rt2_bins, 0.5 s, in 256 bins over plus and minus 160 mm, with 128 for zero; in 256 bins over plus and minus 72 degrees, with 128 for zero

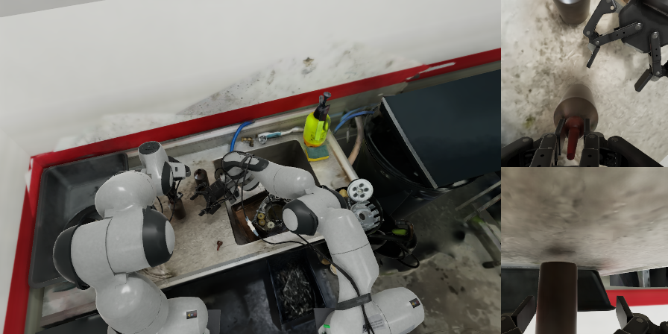R 494 294 72, -47 80 -38, -87 -50 1, 90. L 488 369 168, -1 0 -100, -56 -83 0, 24. Camera -93 42 1256, 56 0 -83, -2 -100 -1

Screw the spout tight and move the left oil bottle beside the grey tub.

0 143 102 145 128 128 128 0 174 160 135 128 128 113 255
